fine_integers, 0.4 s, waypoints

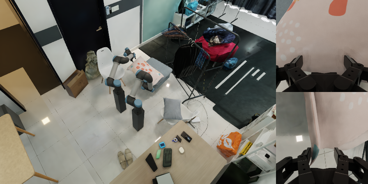R 558 60 490, 48 10 -87, 88 -12 46, 47. L 723 683 552, 25 -49 -84, -96 -25 -14, 85. Camera -817 -1176 2728, 39 45 -80, 75 -66 0
55823,5983,48989,20804,18992,6316,4725,72272,68327,55158,21791,-17639,7663,8470

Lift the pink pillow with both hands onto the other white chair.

57216,3446,49020,20725,19093,6333,1276,72227,68368,55177,21789,-17643,7663,8456
